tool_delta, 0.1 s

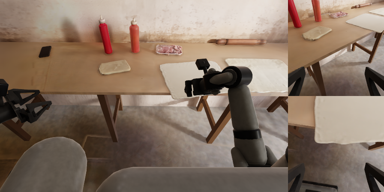R 233 441 469, -10 78 62, 99 0 15, 89. L -385 389 367, 60 21 77, 79 1 -62, 89. Base. Camera 572, 0 72 70, 100 0 0

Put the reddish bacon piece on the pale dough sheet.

R500500500500500500499 L500500500500500500499 B510500500
